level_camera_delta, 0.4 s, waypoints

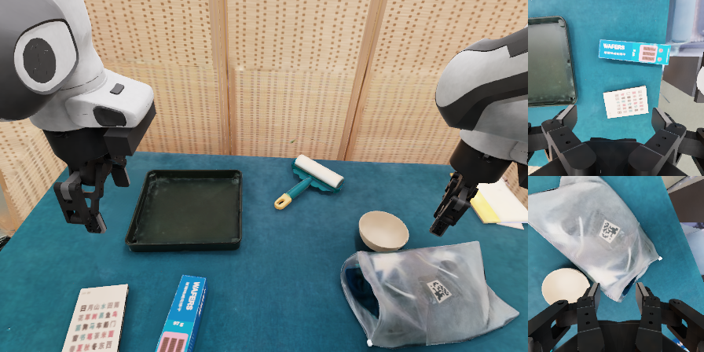R 329 431 398, -13 99 -8, -53 -13 -84, 42. L -214 351 341, -1 100 2, -5 2 -100, 85. Camera 670, 2 65 76, 100 -3 0

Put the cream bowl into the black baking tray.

R536560588489552510501
